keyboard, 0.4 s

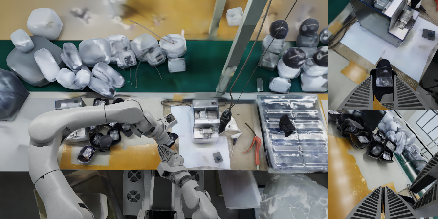R -14 1166 308, -43 49 75, 43 -62 65, 4. L 22 1122 345, 27 95 14, 56 -4 -83, 43. Camera 1263, 0 92 40, 100 0 0

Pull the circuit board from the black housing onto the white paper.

R> x4
